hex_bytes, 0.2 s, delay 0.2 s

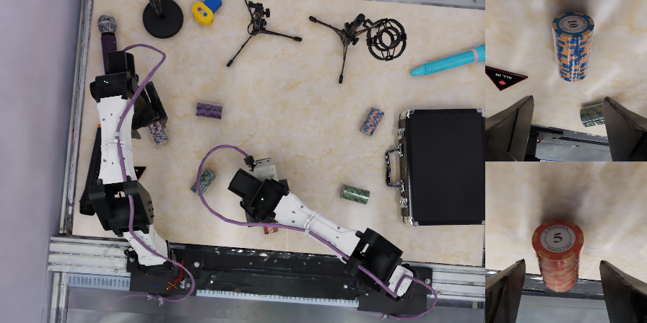R 73 1246 -84, 3 99 -10, 98 -1 20, 68. L -236 1189 146, 4 99 -9, 91 0 41, 67. Camera 1281, 0 100 5, 100 0 0

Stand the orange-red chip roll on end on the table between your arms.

8038027FC80080080042A800800800800800800433
